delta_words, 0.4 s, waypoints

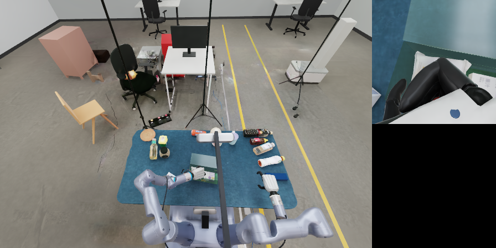R 476 1092 381, -46 79 41, -1 -47 88, 69, tips -23 85 129, -37 142 142, -32 79 89, -45 82 71, -59 81 57. L 52 1206 486, -15 87 48, 99 14 6, 94, tips -1 75 138, 13 156 144, 18 81 91, 33 83 75, 50 82 65. Camera 1285, -2 77 63, 100 3 0

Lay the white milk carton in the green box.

R right 0 tipaway 0 open 5t500500500i500499500 L left 3 up 41 tipnear 2 ccw 2 tipright 2 open 6t500500500i500499500
